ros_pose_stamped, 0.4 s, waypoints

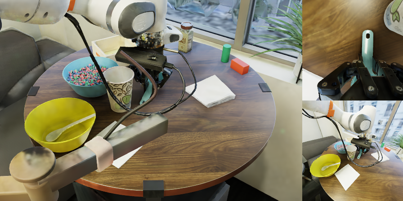R 708 6 16, 0 0 -100, -36 93 0, 23. Camera 145 -543 583, 57 55 -61, 70 -72 0
pose: {position: {x: 0.7079, y: 0.0058, z: 0.0158}, orientation: {x: 0.181, y: -0.984, z: 0.001, w: 0.002}}
gripper: {position: 0.0234}

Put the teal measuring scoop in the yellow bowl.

pose: {position: {x: 0.6825, y: 0.0004, z: 0.1539}, orientation: {x: 0.177, y: -0.982, z: 0.012, w: 0.064}}
gripper: {position: 0.0000}
